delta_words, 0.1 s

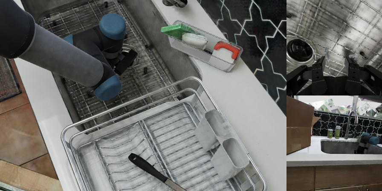R -131 1033 672, -16 98 11, -57 0 -82, 42. Camera 1126, 0 88 48, 100 0 0

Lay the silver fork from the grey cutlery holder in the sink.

R right 1 up 13 open 18
